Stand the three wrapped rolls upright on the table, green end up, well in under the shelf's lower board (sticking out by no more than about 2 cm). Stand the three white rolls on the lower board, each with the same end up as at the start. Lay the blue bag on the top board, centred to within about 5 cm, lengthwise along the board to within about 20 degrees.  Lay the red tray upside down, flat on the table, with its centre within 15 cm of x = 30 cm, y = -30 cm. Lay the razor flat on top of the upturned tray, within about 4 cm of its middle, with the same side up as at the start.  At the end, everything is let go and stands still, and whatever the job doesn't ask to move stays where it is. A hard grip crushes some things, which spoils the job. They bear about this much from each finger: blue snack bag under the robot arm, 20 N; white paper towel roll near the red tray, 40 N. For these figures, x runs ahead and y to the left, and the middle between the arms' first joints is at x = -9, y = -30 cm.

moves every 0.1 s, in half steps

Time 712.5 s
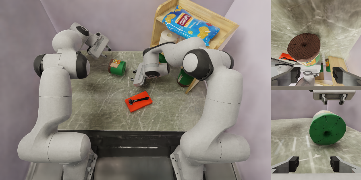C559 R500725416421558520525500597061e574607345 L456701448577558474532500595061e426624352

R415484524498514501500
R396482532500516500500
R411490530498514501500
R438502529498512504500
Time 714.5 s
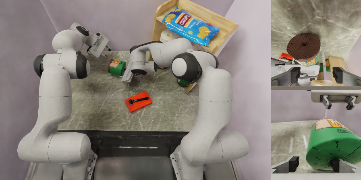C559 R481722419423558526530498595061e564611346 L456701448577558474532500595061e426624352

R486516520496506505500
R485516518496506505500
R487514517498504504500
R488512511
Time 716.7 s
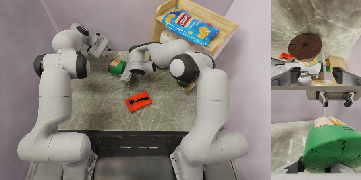C559 R479724422423557527533500594034e563614347 L456701448577558474532500595061e426624352

R502502496500498500491
R501472497500498500491
R501440497
R500442500
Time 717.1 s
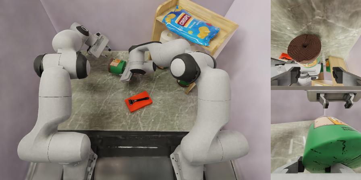C559 R480721422423558526532500595034e563613346 L456701448577558474532500595061e426624352

R498452501
R497470499
R497488499
R498498501
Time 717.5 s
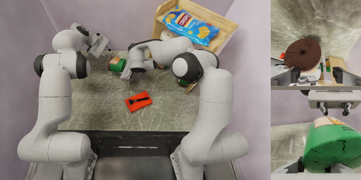C559 R480717421423558526532500595034e563609344 L456701448577558474532500595061e426624352

R498498504
R497496506
R494496506
R494496506
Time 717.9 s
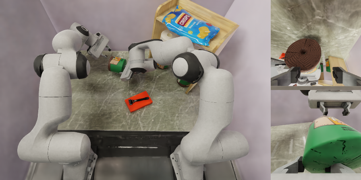C559 R480716421423558526532500595034e564609344 L456701448577558474532500595061e426624352

R494498506
R496498505
R497500506
R499500505
R499500505
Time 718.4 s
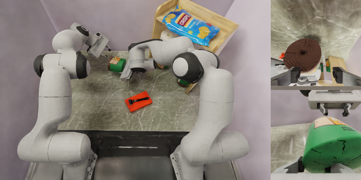C559 R480716421422558526532500595034e564609344 L456701448577558474532500595061e426624352

R498502504
R499502503
R498504501
R498504501
R498504501
R498504501
R498504501
R498504501
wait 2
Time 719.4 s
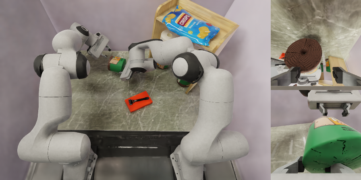C559 R480716422422557526532500595033e564609344 L456701448577558474532500595061e426624352

hold
hold
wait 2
R523488500503492485490
R548478500507484468490
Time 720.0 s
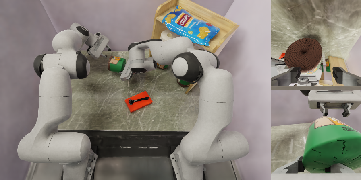C559 R480716422423559525530499596033e563608344 L456701448577558474532500595061e426624352

R581466500510478453490
R604450493513474439490
R623438482515472434490
R633428474516470431490
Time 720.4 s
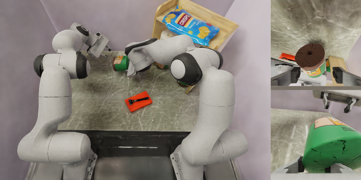C559 R492713426439577519512486598033e561602339 L456701448577558474532500595061e426624352

R645426463514470432490
R654428455512470433490
R662432448513470435490
R662436445513470435490
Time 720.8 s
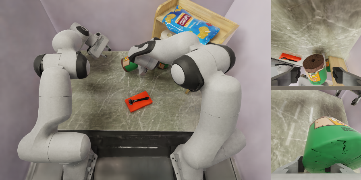C559 R513705424466592518488477597033e559590328 L456701448577558474532500595061e426624352

R652440442512470437490
R640444442512470437490
R625448444513470439490
R614450446513470439490
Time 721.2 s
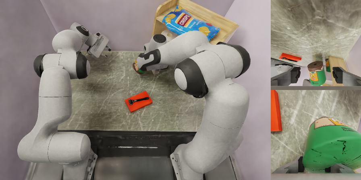C559 R533699420497598522463479590033e559583318 L456701448577558474532500595061e426624352

R604458440513470442490
R598466434511470443490
R586486409512472445490
R576504384510472446490
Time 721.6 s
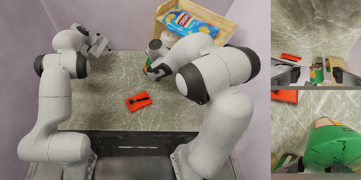C559 R548696414526591532442489580033e558579311 L456701448577558474532500595061e426624352

R569530375508474454490
R565546372506478462490
R572544424501486478490
R581534476500492488490
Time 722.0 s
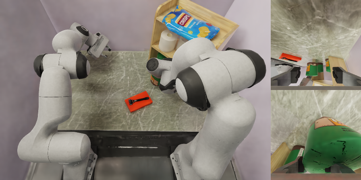C559 R558702401542582540431500573033e557577307 L456701448577558474532500595061e426624352

R581522525
R584520553
R567522552
R549522545
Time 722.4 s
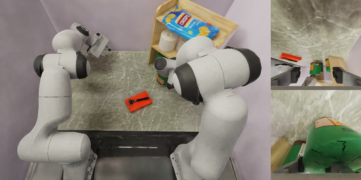C559 R569704406542582540432500573033e556580311 L456701448577558474532500595061e426624352

R532522535
R522520526
R518520524
R519520521
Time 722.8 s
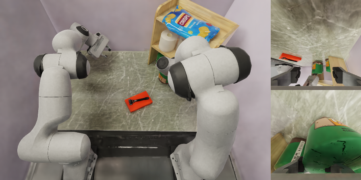C559 R573707410543581540431500573033e554583316 L456701448577558474532500595061e426624352

R514514517
R510510510
R506506506
R502502503
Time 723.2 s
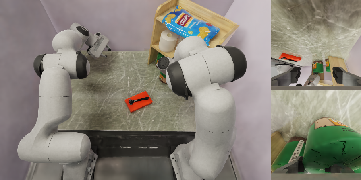C559 R574708411543581540431501572033e553584317 L456701448577558474532500595061e426624352

hold
hold
hold
hold
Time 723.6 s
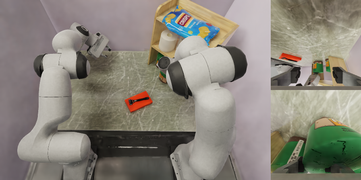C559 R574708412542581540430500571033e554584318 L456701448577558474532500595061e426624352

R499500498499502503528
R497500499499502503528
R496500498499502503523
hold
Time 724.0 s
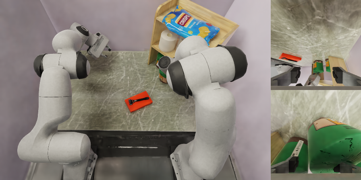C559 R574709412541582540430500572062e554585318 L456701448577558474532500595061e426624352

hold
hold
hold
hold
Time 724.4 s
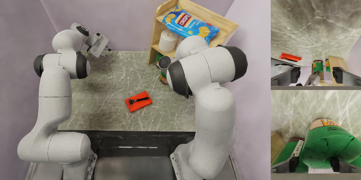C559 R574709412541582540431500572060e554584318 L456701448577558474532500595061e426624352

R498500497
R495478496
R493458492
R488442486
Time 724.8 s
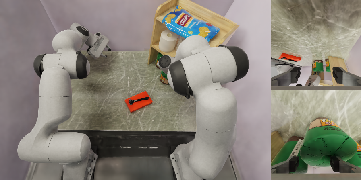C559 R574707413541582540430499572060e555583317 L456701448577558474532500595061e426624352

R485432478
R484444468
R483462459
R462480439498502497500
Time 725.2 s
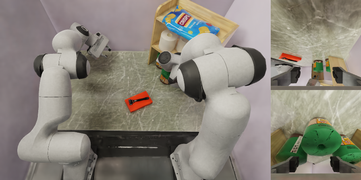C559 R571699412540582541430498571060e560579311 L456701448577558474532500595061e426624352

R443494422
R427512426512502481500
R421524435528504468500
R426546455540504458500
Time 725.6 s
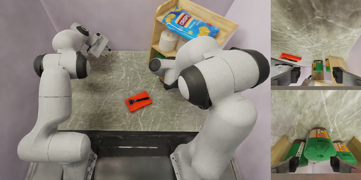C559 R560700402547576545430500572060e557577307 L456701448577558474532500595061e426624352

R432564475546502455500
R458596499536500466500
R480618521526498473500
R501630541518498483500
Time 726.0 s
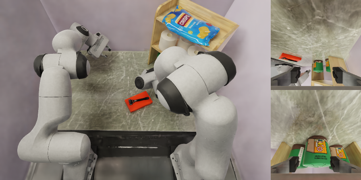C559 R552710397556564553431501573060e544583307 L456701448577558474532500595061e426624352

R511632551514498488500
R522604559510496494500
R533576564509496495500
R541542567508496498500
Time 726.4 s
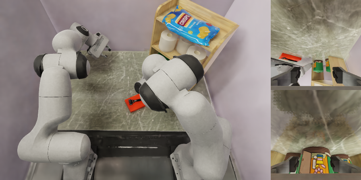C559 R555727403560559554432502573060e532598316 L456701448577558474532500595061e426624352

R545518566509496499500
R546504564507496500500
R548500560507496500500
R550500559507496500500
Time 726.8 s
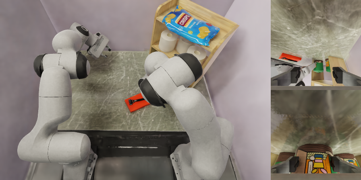C559 R561728410560560554432501574060e533602322 L456701448577558474532500595061e426624352

R550504559506494499500
R551506561507494496500
R554506561507494496500
R540508549507494496500
